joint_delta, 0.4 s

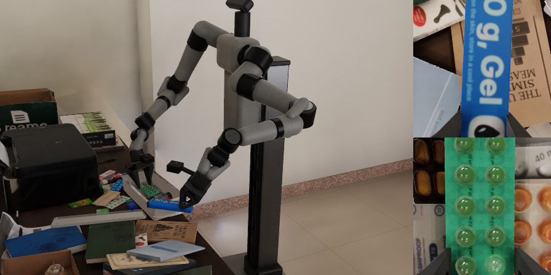R joints -23 17 -53 -87 -25 27 -61, 449 68 36, -10 44 -89, 98 22 -1, 41. L joints 43 71 48 -118 29 35 -55, 402 435 126, 42 -32 -85, -60 -80 0, 27. Torso joints 697. Base. Camera 779 1714 832, -31 -89 -34, -94 33 0

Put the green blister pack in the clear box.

R504495503510497494505510 L500500500500500500500494 B500500500
